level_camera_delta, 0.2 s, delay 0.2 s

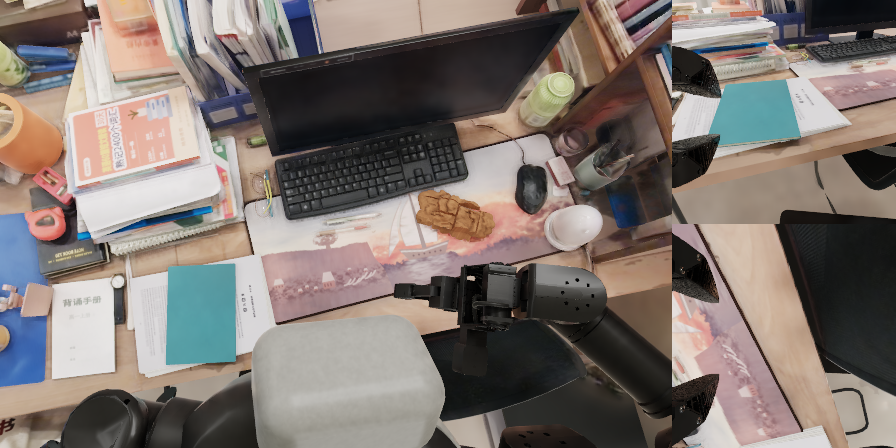R 155 976 66, -37 93 5, -92 -37 12, 72. L -323 1010 -132, 13 59 80, -9 81 -58, 37. Camera 1118, 0 98 21, 100 0 0

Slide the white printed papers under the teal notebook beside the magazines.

done
